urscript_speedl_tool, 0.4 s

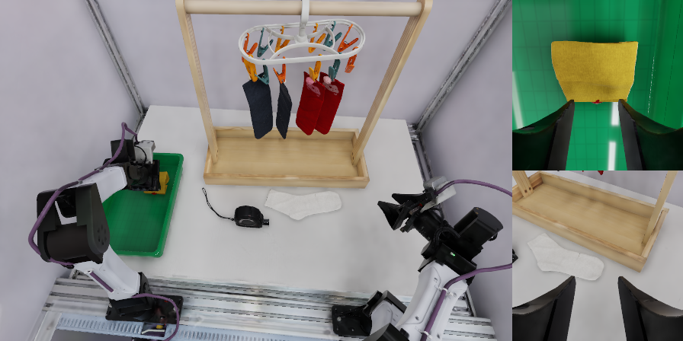R 338 659 349, -46 14 88, 89 1 46, 43. L -364 838 503, 4 84 54, 100 -1 -5, 44. Camera 889, -1 83 56, 100 1 0

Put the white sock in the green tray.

speedl(in_tool([0.000, 0.000, 0.000, 0.00, 0.00, 0.00]), a=5) # right
rq_move(126) # right
speedl(in_tool([-0.026, 0.023, -0.137, -0.05, -0.24, 0.05]), a=5) # left
rq_move(126) # left
